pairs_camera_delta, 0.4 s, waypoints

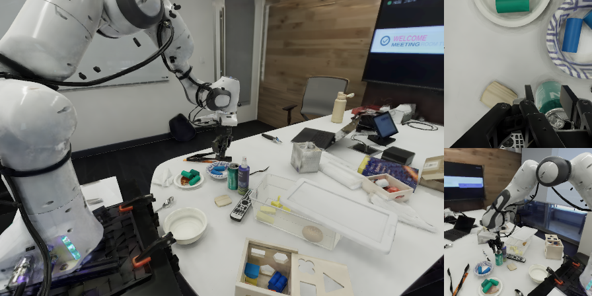R -8 36 988, -13 91 39, 56 -26 78, 35. Camera 628, -1 -90 -43

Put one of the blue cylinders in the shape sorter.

position x=-2 y=+0 z=+86 rotation rx=-5.9 ry=+2.9 rz=+1.1 grip=-1
